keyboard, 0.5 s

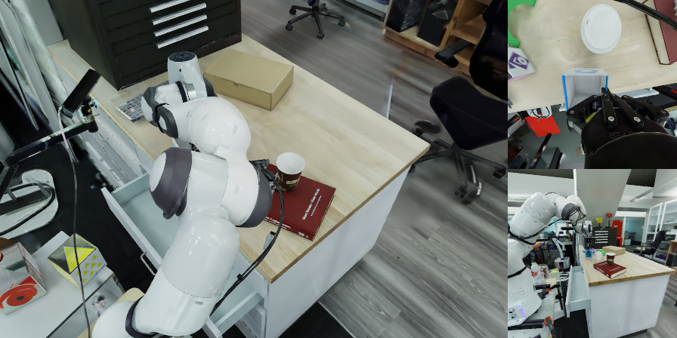R -186 898 871, -1 100 0, 49 0 -87, 3. Camera 1017, 0 75 66, 100 0 0

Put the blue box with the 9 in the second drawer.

> r1 x3
